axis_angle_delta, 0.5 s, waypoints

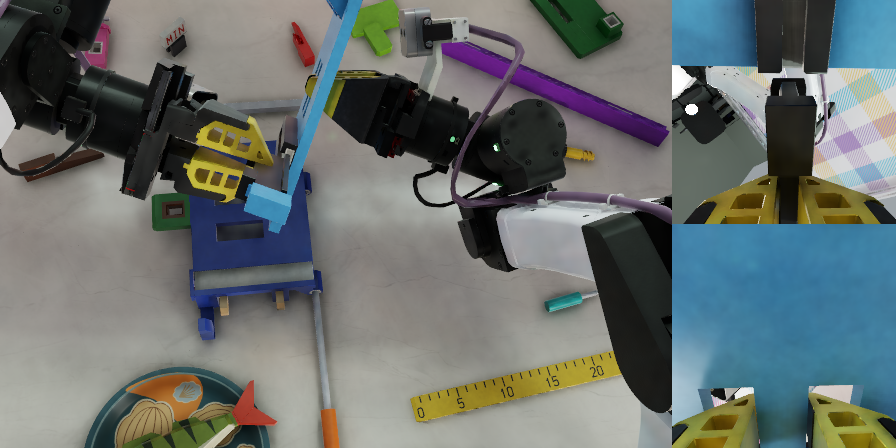R 416 -19 227, 26 94 22, 64 0 -77, 21. L 293 31 312, -27 -94 -22, 73 -35 58, 8. Camera 3 2 859, 40 -5 -91, -3 -100 4

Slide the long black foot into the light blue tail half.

right position: 0.0 0.0 -0.1; rotation: -0.76 0.05 0.65 0.1; gripper: 0.0
left position: 1.0 -0.1 -1.2; rotation: 0.54 -0.74 0.40 1.7; gripper: 0.0
